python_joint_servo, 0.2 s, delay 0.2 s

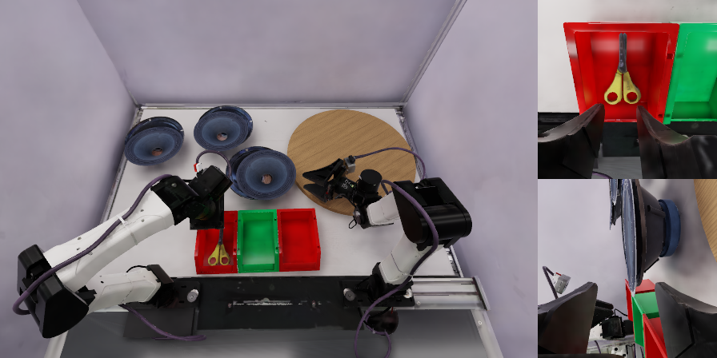R joints 7 101 22 65 -44 78, 323 -121 116, 61 78 -16, -6 -16 -99, 58. L joints -43 69 57 -62 -12 -44, 167 162 141, 33 -2 -94, 3 -100 3, 31. Camera -112 10 856, 51 -1 -86, -1 -100 0
right.servo_j([0.115, 1.761, 0.391, 1.142, -0.776, 1.355])
right.gripper.move(0.058)
left.servo_j([-0.759, 1.210, 0.989, -1.086, -0.213, -0.768])
left.gripper.move(0.031)

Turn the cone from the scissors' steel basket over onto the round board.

right.servo_j([0.118, 1.829, 0.368, 1.278, -0.834, 1.407])
